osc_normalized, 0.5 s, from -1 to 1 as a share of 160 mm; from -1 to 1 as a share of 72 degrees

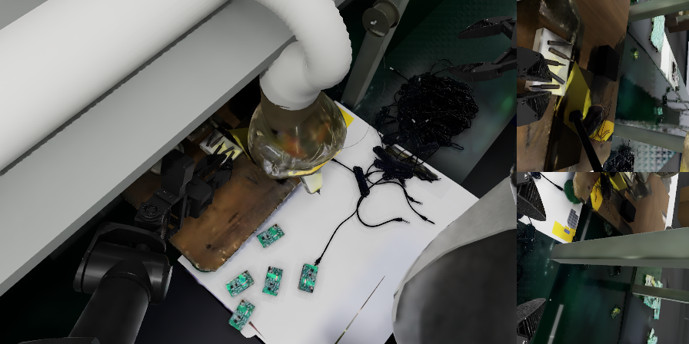R 270 -454 230, 76 28 -59, 35 -94 1, 92. L 484 22 114, 18 -87 -47, -98 -21 1, 10. Camera 191 226 855, 27 -29 -92, -73 -69 0

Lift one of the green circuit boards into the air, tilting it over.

[0.000, 0.000, 0.000, 0.000, 0.000, 0.000, -1.00, -0.384, 0.157, 0.225, 0.054, 0.011, 0.051, 0.57]
